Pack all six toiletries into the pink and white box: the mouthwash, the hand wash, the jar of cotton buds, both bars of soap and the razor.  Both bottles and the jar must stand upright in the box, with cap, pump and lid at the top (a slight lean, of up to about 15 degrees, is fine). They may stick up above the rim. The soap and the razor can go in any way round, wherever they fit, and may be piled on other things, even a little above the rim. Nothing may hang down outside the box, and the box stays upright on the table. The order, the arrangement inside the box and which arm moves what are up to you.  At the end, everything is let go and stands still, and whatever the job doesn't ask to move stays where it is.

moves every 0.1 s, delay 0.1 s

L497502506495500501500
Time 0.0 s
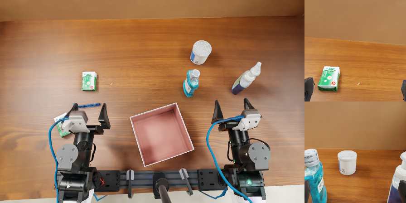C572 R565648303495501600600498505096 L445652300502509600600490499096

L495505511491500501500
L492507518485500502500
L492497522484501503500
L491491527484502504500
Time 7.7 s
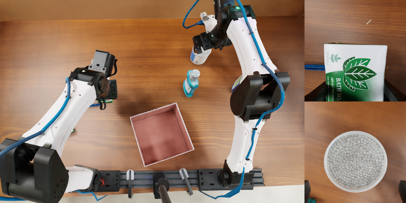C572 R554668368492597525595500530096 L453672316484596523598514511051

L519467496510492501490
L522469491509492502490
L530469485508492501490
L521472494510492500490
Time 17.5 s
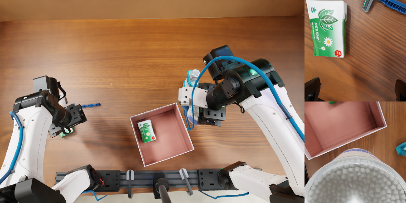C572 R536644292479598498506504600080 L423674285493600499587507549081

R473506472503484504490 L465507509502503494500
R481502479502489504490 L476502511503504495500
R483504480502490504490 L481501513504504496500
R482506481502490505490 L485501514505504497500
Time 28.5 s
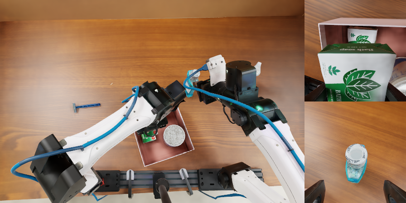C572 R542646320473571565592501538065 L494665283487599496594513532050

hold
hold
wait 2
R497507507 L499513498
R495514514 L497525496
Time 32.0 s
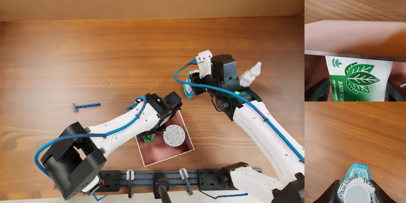C572 R538658331474573563592500538032 L493684282485599494594516531061

R493445495506491502490 L509442508503500496500
R490445484507485502490 L498451512505495495500
R487446476508480502490 L488462516506490493500
R486453477508480503490 L483473515505488495500
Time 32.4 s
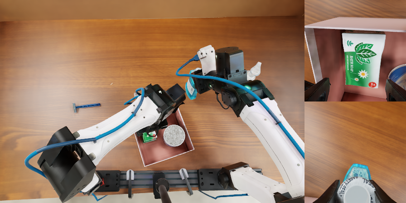C572 R537647327471575559590501544032 L493671283485599493593517533061

R484456476508479503490 L477481516505485496500
R483458473507477503490 L473485516506483496500
R485462476507479503490 L474488513506484496500
R483459475508478503490 L470492512505483497481
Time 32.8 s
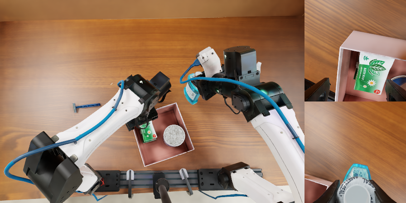C572 R534638319460575552581502559032 L485667288488599494587513547061

R481458471507476503490 L467495513504481498481
R484463475507479503490 L472495511504483498491
R481463474508477504490 L471495511504482498500
R478463469507475504490 L468495513505481498500
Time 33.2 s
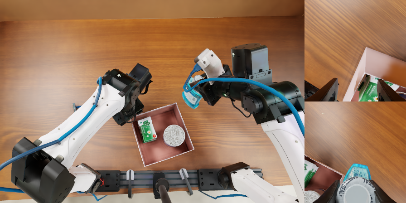C572 R531630312451575545569502572032 L475667292491599494578511562042

R480469473506479504490 L473496510504484498500
R476470472507477505490 L472497510504483499500
R474474466506475505490 L468497512504481499500
R478479471505479505490 L474497509504484499500
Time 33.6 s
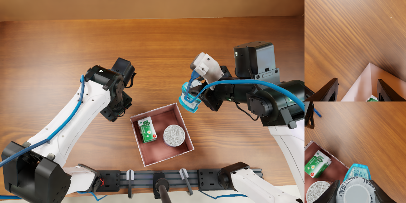C572 R527624304444575535554502584032 L465667296493600494565509575042

R476481469506477505490 L473499509504483499500
R475483464505475505490 L469502510504480499500
R471486456504471505490 L462505512504476499500
R471487455504470506490 L461507511504475499500
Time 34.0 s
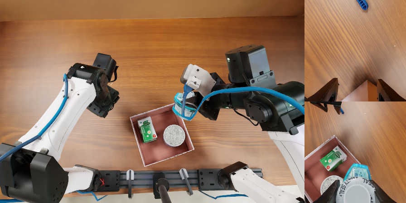C572 R520622295438575522536502593032 L455669300495600496549506587042

R473490455504470506490 L463508511503476498500
R474492455504471507490 L464509510502475498500
R476494456503471507490 L465512510500475498500
R478498455502470506490 L465514510499475498500
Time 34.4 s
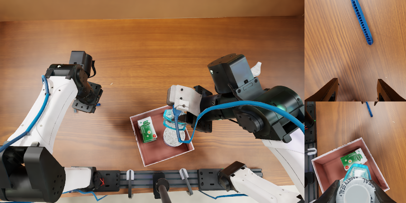C572 R513622283433574505509501600032 L442671305497600499525502597042

R480502454501470505490 L466515510500475498500
R481505457500472505490 L469512512501477498500
R486505467498479505490 L479507509502483499500
R489509472497481503490 L487506508502486499500
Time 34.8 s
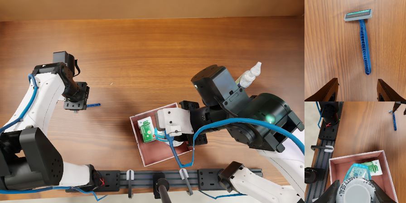C572 R507622272433573490482497598032 L431677307499600497501503600042

R491512473496483502490 L491504509502489499500
R491512473496483502490 L492506506501490499500
R493511476495485502490 L492505505501491500500
R494508480495488503490 L494502505501492500500
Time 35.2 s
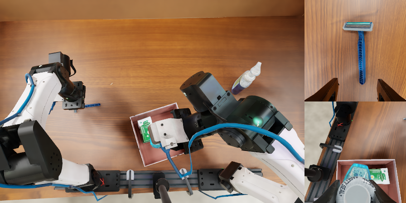C572 R504624267435573481469497595032 L428679309499600498492502600042

R496509481495489502490 L496501503500494500500
R496509482495489502490 L497501502500496500500
R496510482495489502490 L497499503501497500500
R497512482495489502490 L497499503501497500500
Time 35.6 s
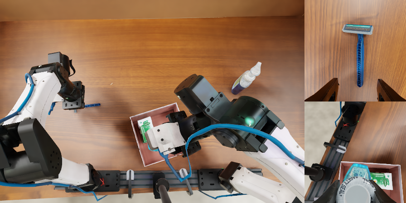C572 R503626264437574476462497592032 L427680309499600498488502599042

R497511482495489502490 L498499503501497500500
R498508485495491503490 L498499503
R498505487495493503490 L499499503
R499504488495495503490 L499499503
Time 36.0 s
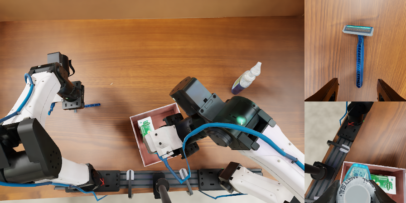C572 R502628263438574473457497590032 L427680309500600498486502599042

R499503488495495503490 L499498503
R499504488494496503490 L499498502
R499503488494496503490 L499498502
R499501490496496503490 L500498502
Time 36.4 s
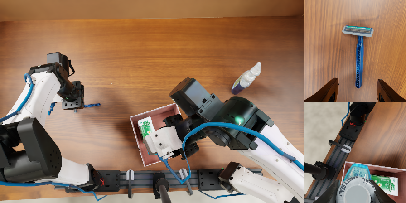C572 R502629262439573470455499589032 L427680309500600498486502599042

R498498494498497503490 L500498502
R499498496
R500499498
hold
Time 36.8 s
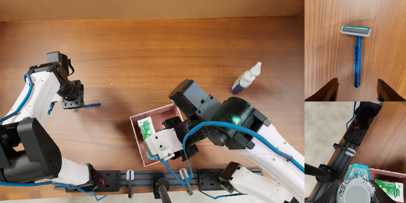C572 R502629260438571466453501588032 L426679310499600499485501599042

hold
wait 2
R503512500 L501510498
R505524499 L502520496
R505537499 L502529493
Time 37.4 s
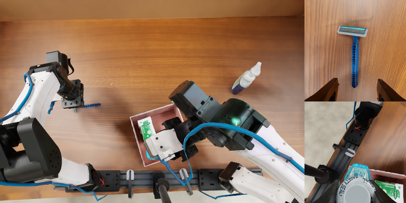C572 R502631259437571467452499588032 L426680311499600502485498599042

R503541500 L504536486496501499500
R502528501 L504528486495501499500
R502527501 L504524486495501499500
R501529503 L503524488496501499500
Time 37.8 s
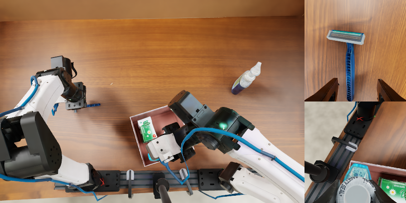C572 R503643259438571466452500588032 L426687312498600503485497599042

R501532502 L503524490496501499500
R503531501 L503523491495501499500
R498523503 L502517491496501499500
R495519504 L503512489496501499500
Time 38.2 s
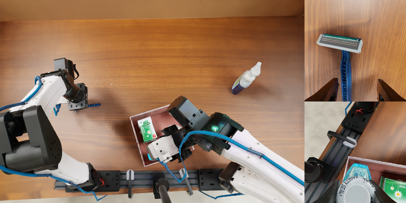C572 R502653259437571467452499588032 L426692313499600503485497599042

R495512504 L503508489496501499491
R498509501498502497490 L503508488496501499491
R500506500498502497490 L503508489496501499500
R500505501498502498490 L503508489496501499500
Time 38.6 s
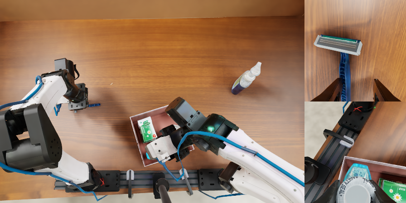C572 R501656259437570467451497587032 L426692313499600502485497599034

R501505502498502498490 L502507490497500499500
R501504502498502498490 L502505492
R500504502498502498490 L501502496499500500492
R500503502498502498490 L500500499500500500492
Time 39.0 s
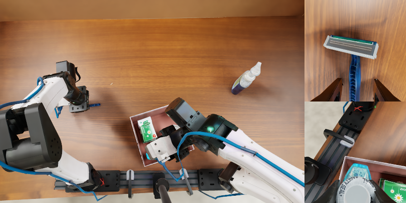C572 R501656259437570467451497587032 L427694310500600500485500599034

R500502502
hold
hold
hold
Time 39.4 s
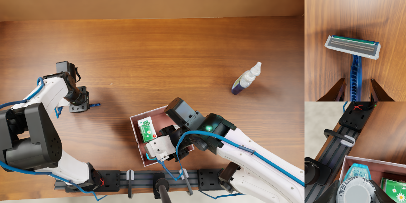C572 R501657259438570466453500588032 L427694310500600499485501599026

R500500501501500500506 L500500500500500500473
L500500500500500500473
L500500500500500500492
L500500500500500500492
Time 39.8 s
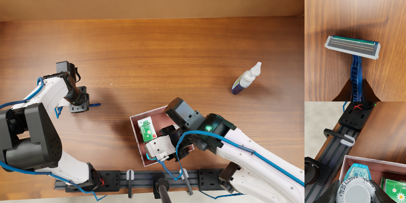C572 R501657259438571467453500588033 L427694310500600499485501599008

L500500500500500500492
R500499500500500500520 L500500500
R500499500500500500520
R500499500500500500512
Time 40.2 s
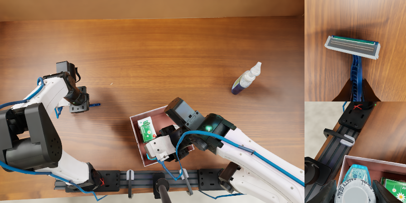C572 R501657259438571466453500588046 L427694310500600499485501599008

L499500501
L500500501
L500499501
R507489504 L500486502
R513477507 L500472504
R519474513502503501500 L510465503502506501492
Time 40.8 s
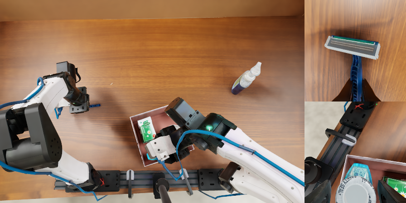C572 R503656259439571465454503588052 L427694308500600496486504599008

R521476518505506504500 L520462506507511501492
R525481518505508503500 L530462500507515501492
R517487513504505502500 L524471500506512501492
R520490515504506502500 L526475495504513501492
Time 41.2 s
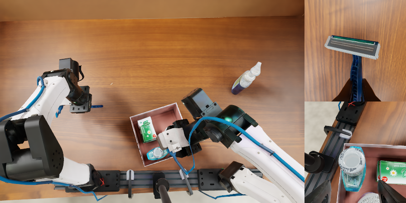C572 R510650265436571472462503593052 L433685307500600497495503600008

R526493517503509501500 L529477489502515500492
R531493520503512502500 L533475486502517501492
R532493521504513502536 L533474485503518500492
R534494521503513501536 L534475484502519500492
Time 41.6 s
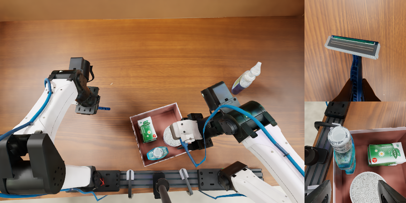C572 R519648271432571482477502597062 L443679303500600497511502599008

R530495518503511501517 L530477485502517500492
R530494520504511501509 L529477486502517500492
R531493522504513501508 L530475487503518500492
R528494520504511500500 L527475491504517500492
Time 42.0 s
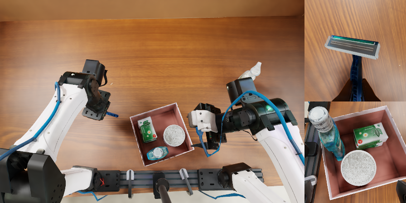C572 R530647278430571495496503600093 L453673297499600495530505595008

R529495521503512500500 L529475494505518499492
R531496523502513500500 L532475496505518499492
R528496521501512500500 L530477497506517499492
R529497520501512500500 L531480497506517498492
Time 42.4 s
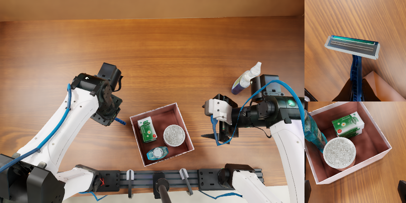C572 R541646286431571509514501599095 L462670292498600494549506587008

R532498521501514500500 L533482495506518498492
R528499518501513500500 L530483497505516498492
R529500518501513500500 L531484496505517498492
R533500519501515500500 L533486496504519498492
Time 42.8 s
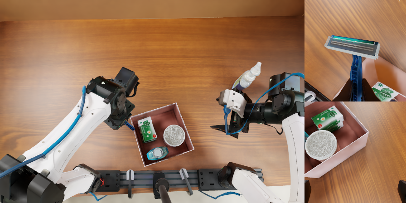C572 R551646292433571520531502595095 L472667289498600496564505577008

R530500518501513500500 L530488496504517498492
R531500519501515500500 L530490495503517499492
R534500521501517500500 L532492494502519499492
R529500518500515501500 L529493496502517499492
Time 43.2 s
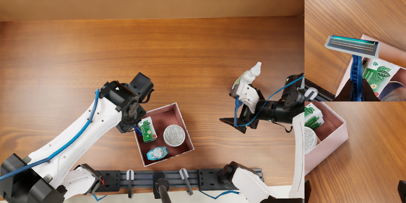C572 R561647298438571533546499589095 L481666286498600498578503563008

R530501517498516502500 L529494495502518499492
R534501519498518502500 L531495495502519498492
R529501517499516501500 L528495496502517498492
R530502517498518502500 L524498498502515498492
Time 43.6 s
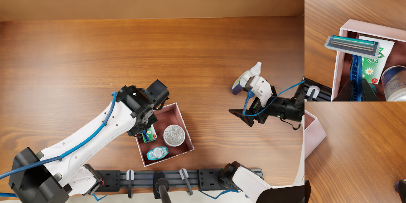C572 R571647304445571544561498579095 L489667283497600497588504547008

R534503518498520502500 L522500499503514498492
R529504514497518502500 L520500501503512497492
R530505514496519502500 L514497502503508498492
R534505516497520502500 L509495503502504498492
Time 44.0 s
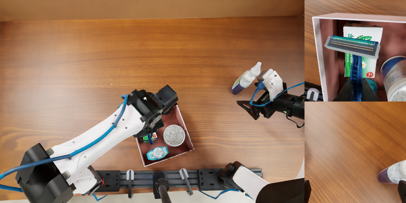C572 R580648310453570555574497567095 L493668281497600498594503535008

R531507513496518502500 L507495503502502498492
R527508511495517502500 L507495503502502498492
R525507511496516502500 L507495503
R525508510496515502500 L507495503
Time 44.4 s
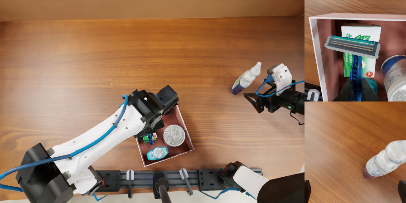C572 R589648316462569562584497554095 L494669281498600498594503534008

R522509508496514502500 L507495503
R517508505496511501500 L505496503
R514508503496510501500 L503497502
R513510503496509501500 L502499501
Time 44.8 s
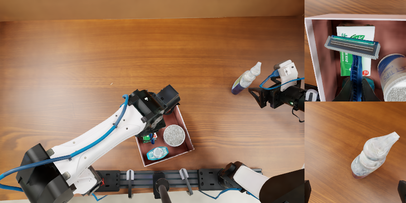C572 R594649319469569566589498545095 L495668282499600499595501533008

R512512503496508501500
R511514502496508502500
R511514501496508502500
R509516500495508502500
